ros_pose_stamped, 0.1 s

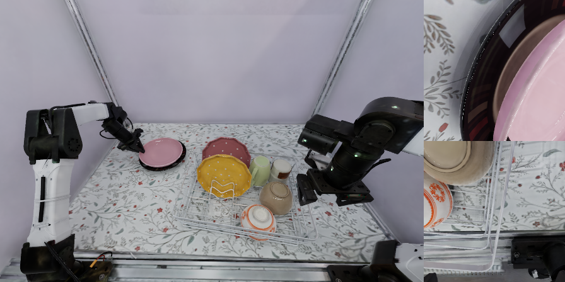R 131 -262 190, -1 -1 -100, -1 -100 1, 94. L 462 356 52, 1 -49 -87, 7 -87 49, 4. Camera -93 8 579, 77 2 -64, 2 -100 -1
right_pose: {position: {x: 0.1310, y: -0.2616, z: 0.1896}, orientation: {x: 1.000, y: -0.003, z: -0.004, w: 0.004}}
right_gripper: {position: 0.0936}
left_pose: {position: {x: 0.4619, y: 0.3565, z: 0.0522}, orientation: {x: 0.967, y: 0.033, z: -0.001, w: 0.251}}
left_gripper: {position: 0.0040}

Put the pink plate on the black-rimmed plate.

right_pose: {position: {x: 0.1311, y: -0.2617, z: 0.1898}, orientation: {x: 1.000, y: -0.004, z: -0.004, w: 0.004}}
left_pose: {position: {x: 0.4600, y: 0.3525, z: 0.0583}, orientation: {x: 0.963, y: 0.034, z: -0.001, w: 0.269}}
left_gripper: {position: 0.0000}
